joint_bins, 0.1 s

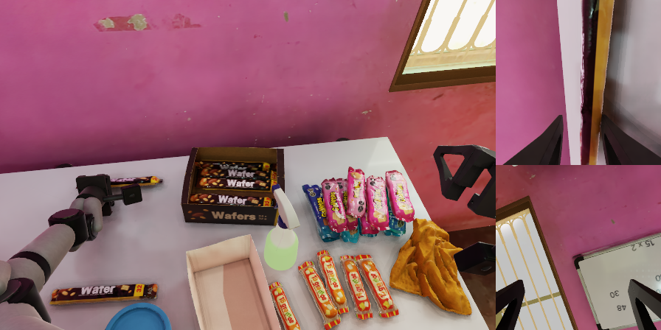R joints 39 64 126 -141 14 -51 -72, 281 -266 415, 92 2 -39, 12 93 34, 89. L joints -49 42 -66 -55 -11 0 3, 620 352 30, 85 -3 -52, -52 2 -85, 32. Camera 11 62 778, 64 -8 -77, -13 -99 0

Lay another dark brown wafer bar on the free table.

128 128 128 128 128 128 128 252 120 138 118 113 135 134 123 94
